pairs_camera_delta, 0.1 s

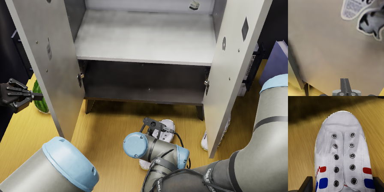R 46 194 1154, 25 15 96, 89 34 -29, 87. L -328 2 911, 79 6 61, 40 69 -60, 0. Camera 1039, 0 -65 -76

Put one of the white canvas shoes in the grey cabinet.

R: position x=+1 y=+1 z=+3 rotation rx=+0.0 ry=+0.0 rz=-0.1 grip=+1 | L: position x=+0 y=+0 z=+0 rotation rx=-0.1 ry=+0.0 rz=+0.0 grip=-1
